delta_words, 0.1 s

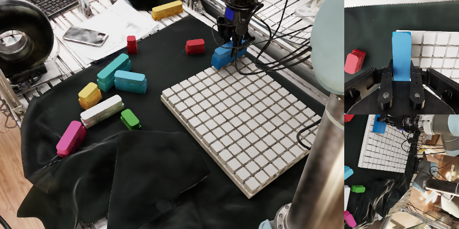R 190 624 720, 0 100 0, 60 0 -80, 32. Camera 716, 1 80 60, 100 -2 0

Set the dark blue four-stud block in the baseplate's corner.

R right 4 near 1 cw 2 close 31
